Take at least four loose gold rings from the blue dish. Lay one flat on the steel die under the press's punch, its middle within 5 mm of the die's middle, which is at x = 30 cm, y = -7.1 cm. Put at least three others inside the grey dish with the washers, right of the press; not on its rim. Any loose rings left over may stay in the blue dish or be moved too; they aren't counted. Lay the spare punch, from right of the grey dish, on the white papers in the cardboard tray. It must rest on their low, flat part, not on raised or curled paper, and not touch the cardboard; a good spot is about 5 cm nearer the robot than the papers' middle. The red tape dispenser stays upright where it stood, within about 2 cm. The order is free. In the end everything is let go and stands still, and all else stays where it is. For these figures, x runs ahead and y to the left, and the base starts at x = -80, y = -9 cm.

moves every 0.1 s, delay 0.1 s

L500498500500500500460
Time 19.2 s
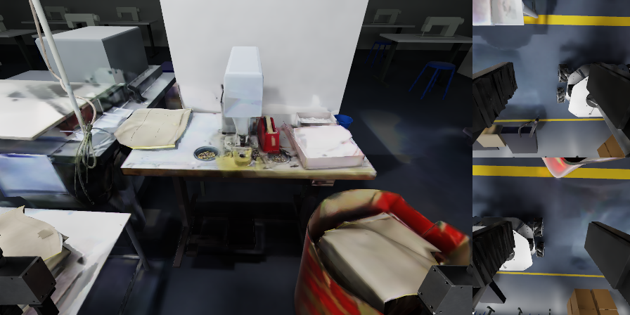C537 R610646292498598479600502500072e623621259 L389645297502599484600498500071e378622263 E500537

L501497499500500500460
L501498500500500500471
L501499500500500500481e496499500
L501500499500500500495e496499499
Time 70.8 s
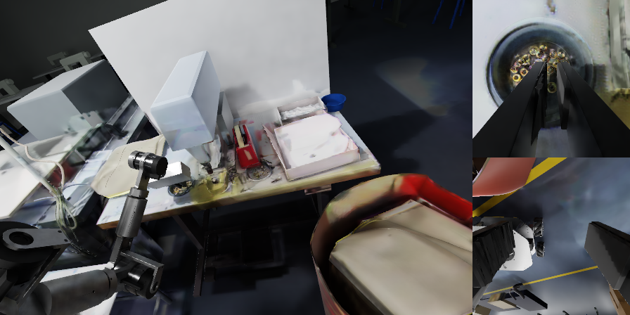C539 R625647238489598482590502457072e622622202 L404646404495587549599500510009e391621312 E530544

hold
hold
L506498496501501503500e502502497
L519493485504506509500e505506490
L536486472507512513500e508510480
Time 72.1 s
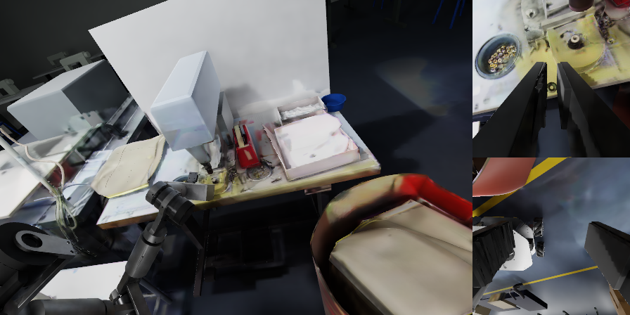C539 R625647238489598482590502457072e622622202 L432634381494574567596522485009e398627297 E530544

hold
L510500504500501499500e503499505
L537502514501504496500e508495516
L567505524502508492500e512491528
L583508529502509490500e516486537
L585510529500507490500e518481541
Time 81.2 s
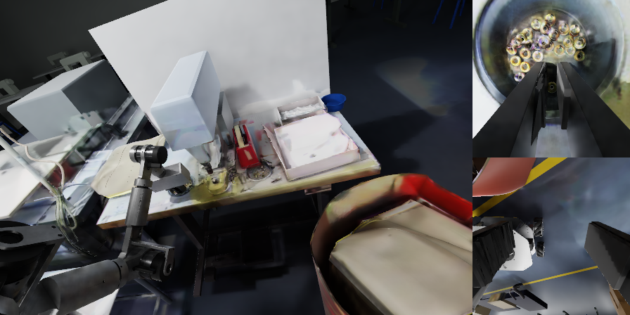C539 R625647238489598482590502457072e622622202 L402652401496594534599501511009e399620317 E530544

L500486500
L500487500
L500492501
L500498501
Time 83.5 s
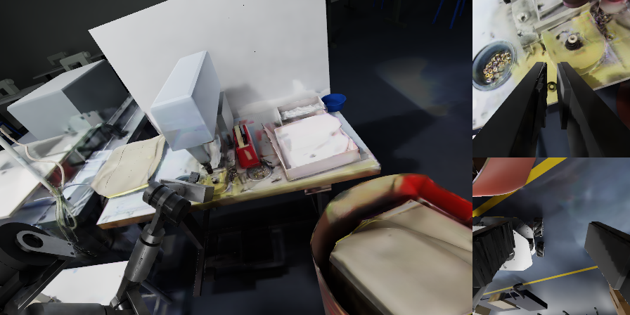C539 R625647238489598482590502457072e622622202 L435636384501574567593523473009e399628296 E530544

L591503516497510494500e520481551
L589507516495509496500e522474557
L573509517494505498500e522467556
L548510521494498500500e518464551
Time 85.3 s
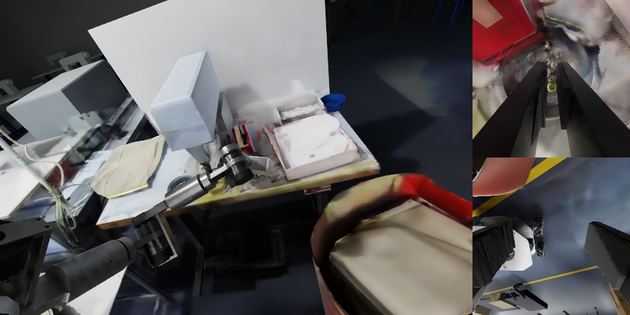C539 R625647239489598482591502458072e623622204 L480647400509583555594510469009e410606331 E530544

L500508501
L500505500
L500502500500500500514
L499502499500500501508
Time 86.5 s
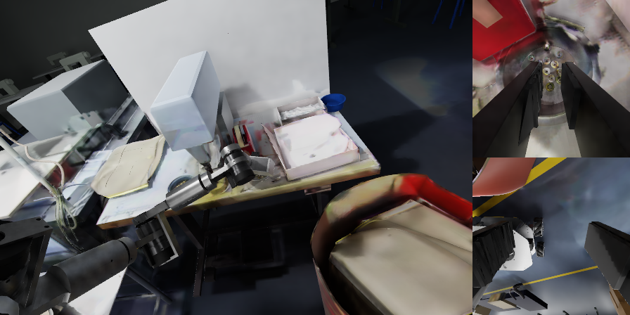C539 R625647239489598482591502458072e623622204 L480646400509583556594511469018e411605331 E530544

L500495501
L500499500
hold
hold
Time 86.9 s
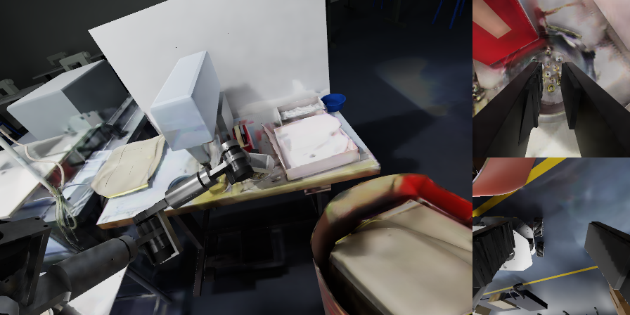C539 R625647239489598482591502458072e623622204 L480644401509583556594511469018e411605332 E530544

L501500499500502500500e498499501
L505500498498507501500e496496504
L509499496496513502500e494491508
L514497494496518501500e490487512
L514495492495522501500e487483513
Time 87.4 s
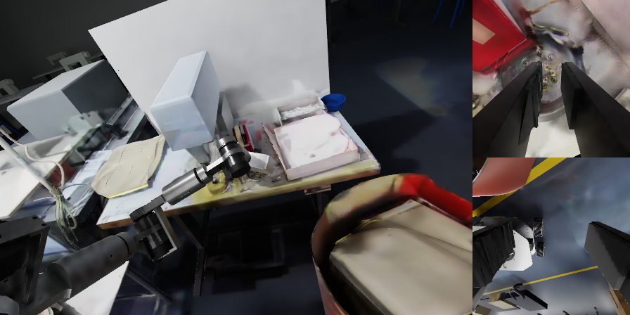C539 R625647239489598482591502458072e623622204 L483644399515585550589511455018e409602334 E530544

L514493489495525501500e485481514
L514491487496525499500e484479514
L512490485496524498500e483479512
L509488485497523498500e485480511
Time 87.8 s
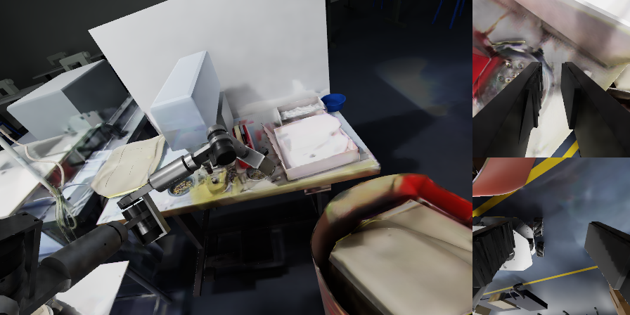C539 R625647239489598482591502458072e623622204 L489642394530588537569507428018e404595339 E530544

L508487486498520497500e486482509
L506488488498516497500e487484507
L504491490498512497500e490488505
L502494495500506498500e493494502
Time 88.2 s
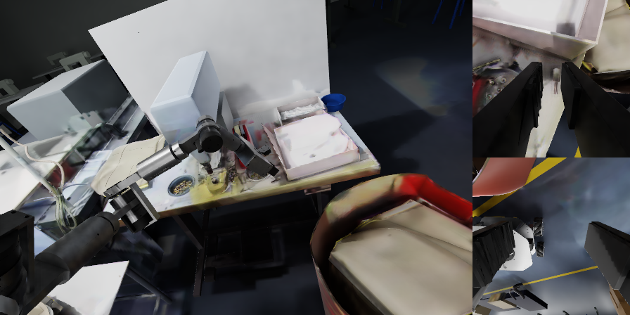C539 R625647238489598482590502457072e622622202 L496637388544588521541501409018e399587345 E530544

L500498498e497498501
hold
hold
hold
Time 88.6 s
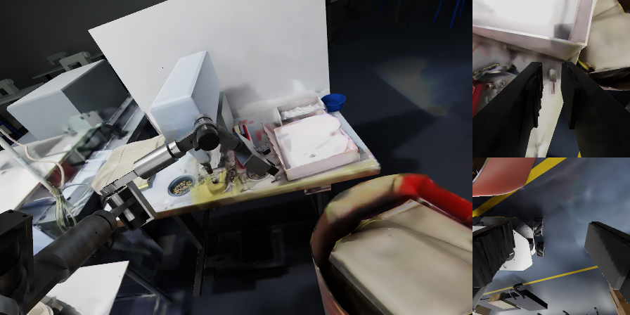C539 R625647238489598482590502457072e622622202 L496635387546587519536501407018e398586345 E530544

hold
L501509499e500503499
L503526500e500509496
L502529499e501510495
L500514498e500505497
L499503499
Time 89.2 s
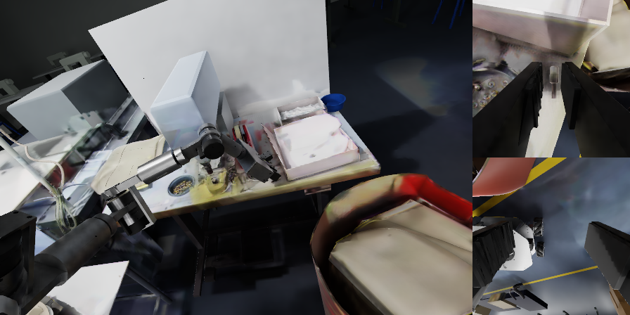C539 R625647239489598482591502458072e623622204 L494643387546587520538501408018e396588342 E530544

hold
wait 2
L496503499
L492505497
L493506496
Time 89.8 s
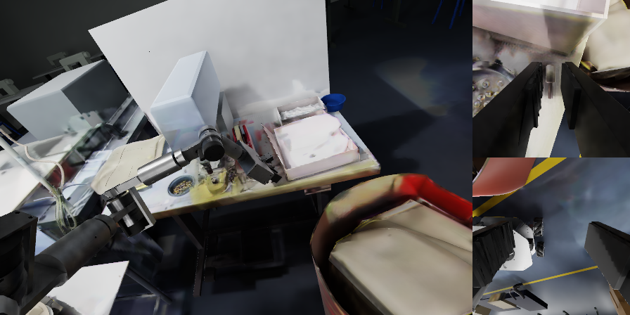C539 R625647239489598482591502458072e623622204 L495643386547586519538500407018e396588342 E530544

L496507499
L500508499
L501506499
L500503500499500500495
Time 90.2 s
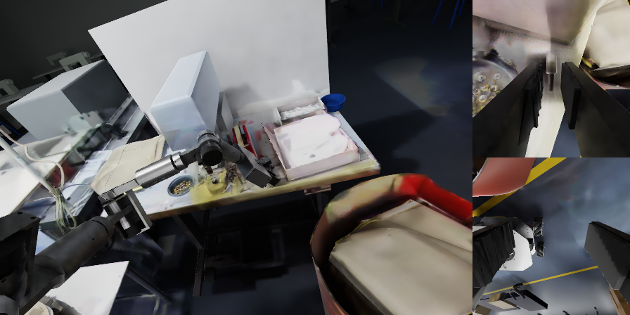C539 R625647239489598482591502458072e623622204 L492646386546586520538501407018e393589341 E530544

L500501500499500500495
L500500500500500500494
L500500500500500500495
L500500500500500500495
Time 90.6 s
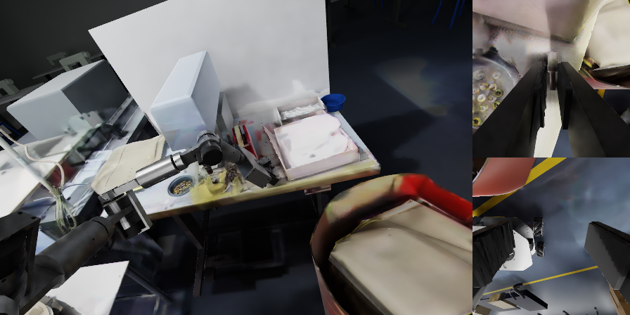C539 R625647239489598482591502458072e623622204 L492647386546587519538500407010e393589341 E530544

L500500500500500500495
L500500500500500500495
L500500500500500500495
L500500500500500500495
L500500500500500500506
hold
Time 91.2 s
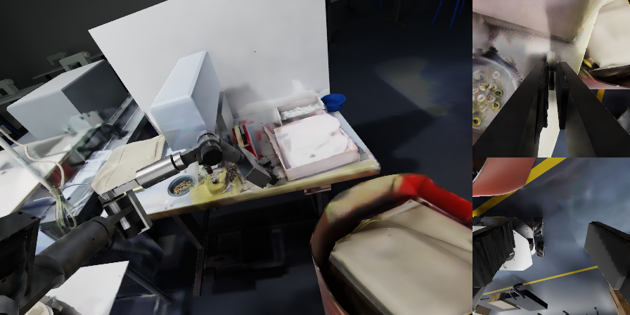C539 R625647239489598482591502458072e623622204 L492647386546587519538500407007e393589341 E530544

L500496500
L500491500
L500488500
L500486500
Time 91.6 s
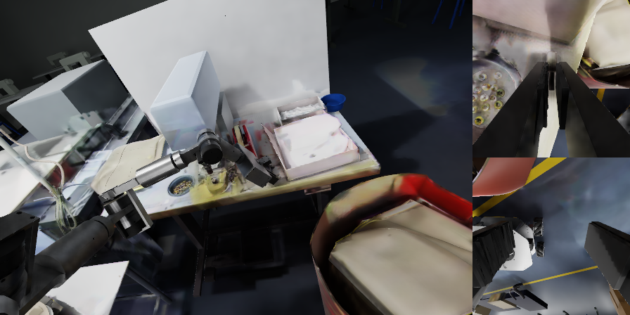C539 R625647239489598482591502458072e623622204 L492645386546587519537500407007e394588342 E530544

L500486501
L501488501
L500494500
hold
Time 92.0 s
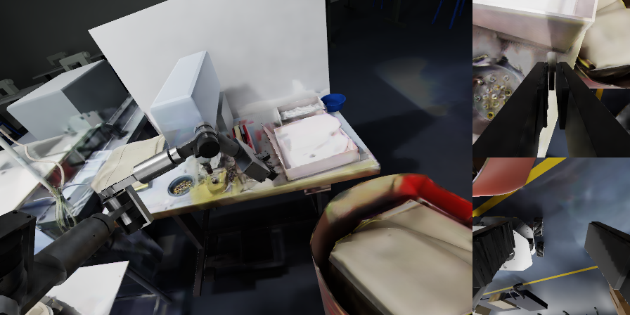C539 R625647239489598482591502458072e623622204 L493640386546587519537500407007e394587343 E530544

hold
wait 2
L501494503501501502500e505497502
L501480509503501507500e518491508
L501467513504501509500e526485511
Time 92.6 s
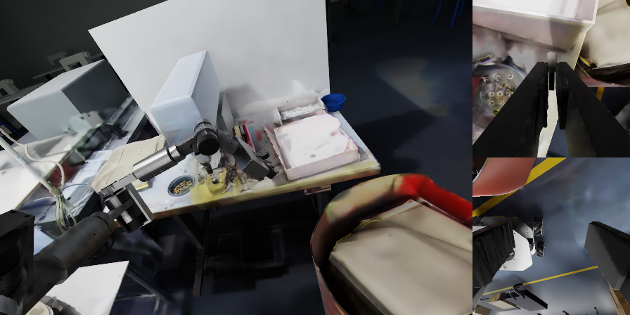C539 R625647238489598482590502457072e622622202 L493637387543588519536503407007e397585345 E530544

L502469511504501506500e521486508
L502485505502500502500e509494504
L501497500
hold
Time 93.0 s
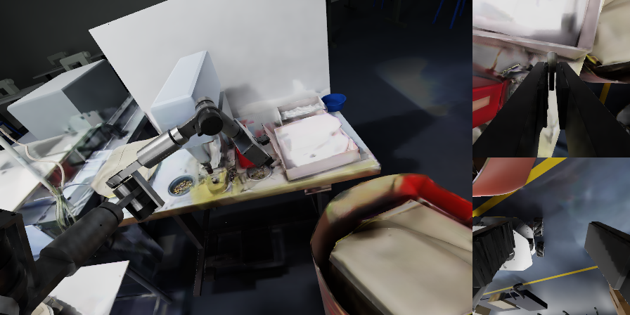C539 R625647238489598482590502457072e622622202 L494628391537590522535509407007e404581348 E530544

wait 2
L503500503e503501500
L512499511501499497500e511503499
L522497519501497494500e519506498
L529498524500496494500e528507497
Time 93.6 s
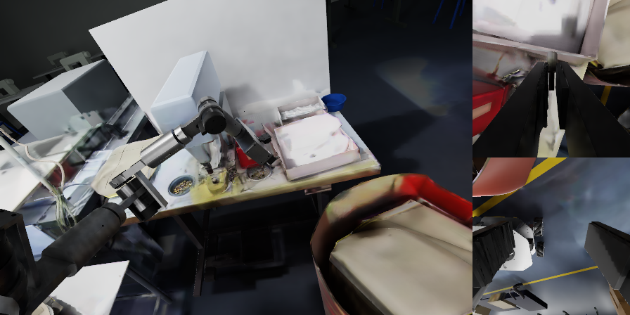C539 R625647238489598482590502457072e622622202 L497628394539589523537508407007e407582348 E530544

L534501525500496493500e535507495
L535506523500496493500e537508493
L534513519499496495500e539507491
L532519512498497497500e539505489
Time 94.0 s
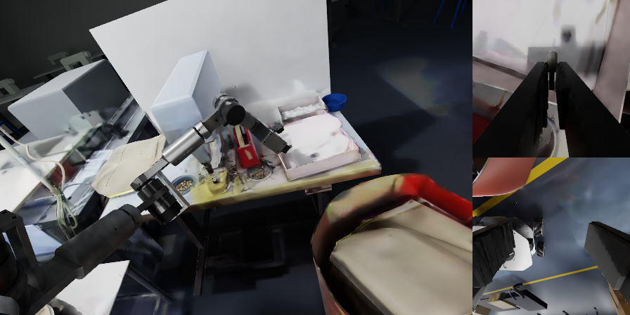C539 R625647238489598482590502457072e622622202 L511630405545585526543505410007e421586345 E530544

L529522505497499498500e536504488
L524522500497499499500e530503489
L517519496e522502491
L510512496e512502494
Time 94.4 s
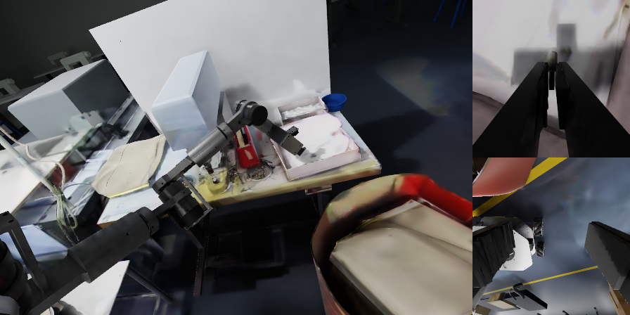C539 R625647238489598482590502457072e622622202 L522639407547585525546501411007e435587341 E530544

L503505498e505500498
hold
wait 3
L500506500
L501512500
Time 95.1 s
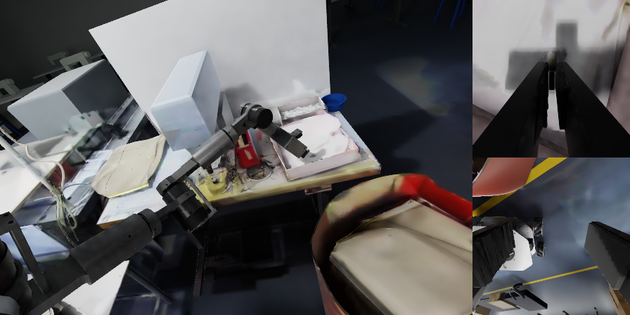C539 R625647238489598482590502457072e622622202 L524641407547585525546501411007e438588339 E530544

L500513500
L500509499
L500506499
L500503500499501500514
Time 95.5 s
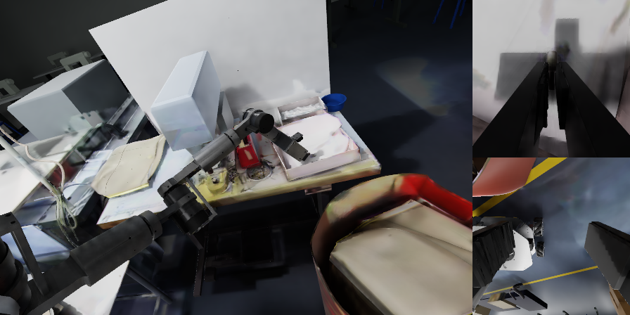C539 R625647238489598482590502457072e622622202 L524645407547585525546501411007e438589339 E530544

L500501500499501500510
hold
hold
hold
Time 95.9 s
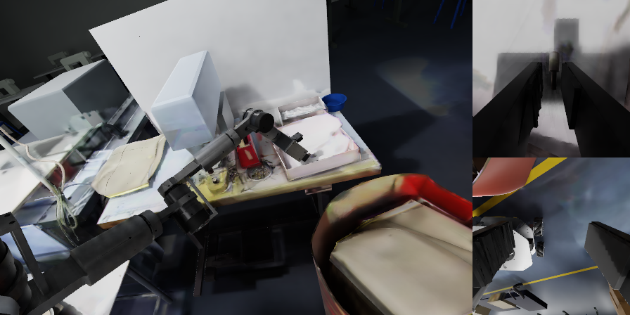C539 R625647238489598482590502457072e622622202 L524645407547585524545501411018e438588339 E530544

hold
L499494500
L498488500
L499489501
L498490501500499500512
L498487499500500500512
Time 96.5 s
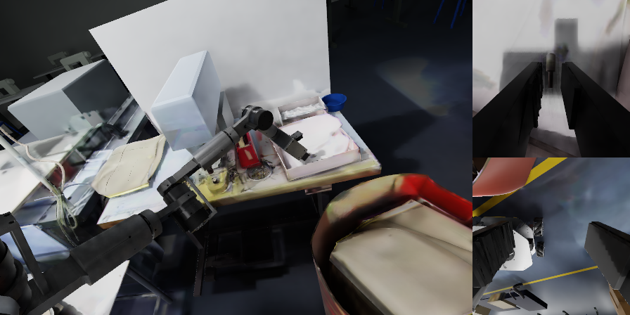C539 R625647238489598482590502457072e622622202 L524642406547585524545500410023e438588339 E530544

L498486499
L498486499
L499488499
L499488499500500500513
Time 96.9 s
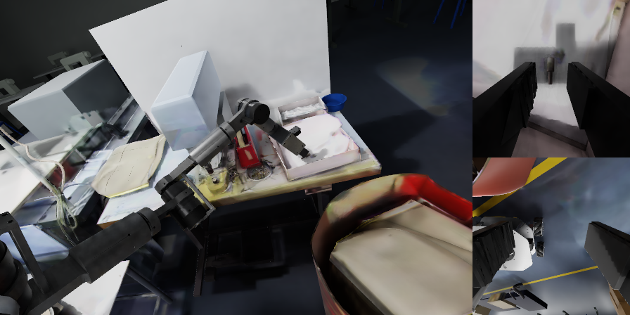C539 R625647238489598482590502457072e622622202 L523637405547585524544500410030e437587340 E530544

L498487499500499500513
L498486499
L498486499
L498486499
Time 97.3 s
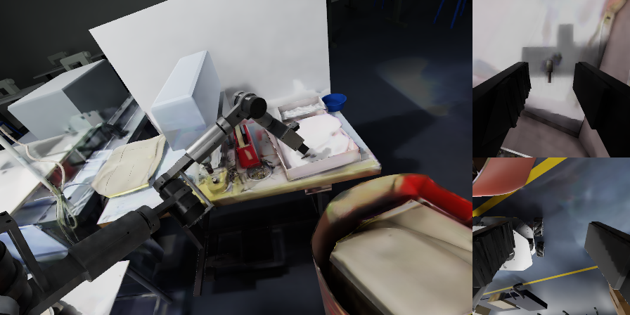C539 R625647238489598482590502457072e622622202 L522632405547585524545500411043e436586341 E530544

L499492500
L500498501
hold
hold
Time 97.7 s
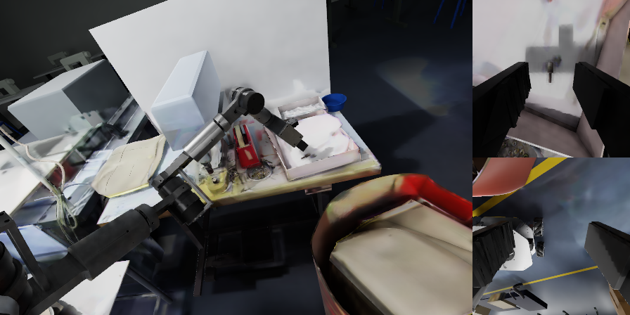C539 R625647238489598482590502457072e622622202 L522628405547585524545500411043e435585342 E530544

hold
hold
hold
hold
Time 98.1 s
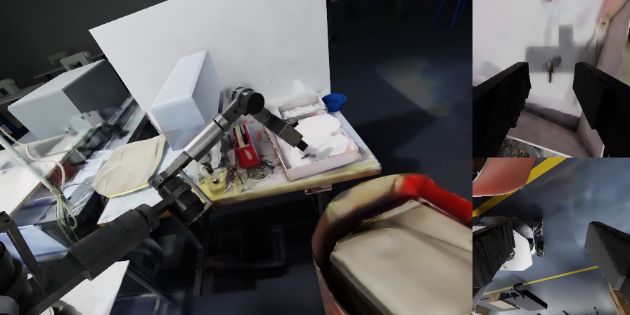C539 R625647238489598482590502457072e622622202 L522628405547585524545500411043e435585342 E530544

hold
hold
hold
hold
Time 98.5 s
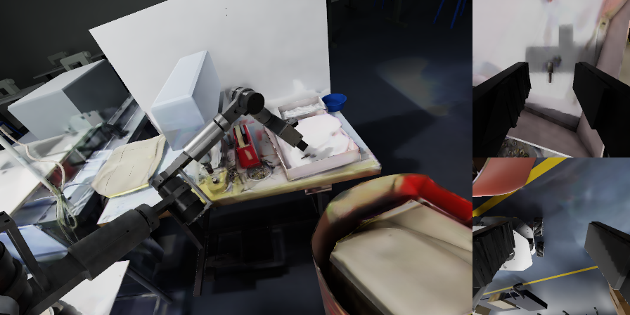C539 R625647238489598482590502457072e622622202 L522628405547585524545500411043e435585342 E530544

hold
hold
hold
hold
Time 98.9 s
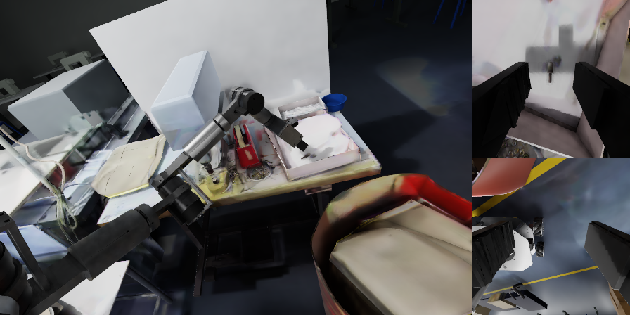C539 R625647238489598482590502457072e622622202 L522628405547585524545500411043e435585342 E530544

done
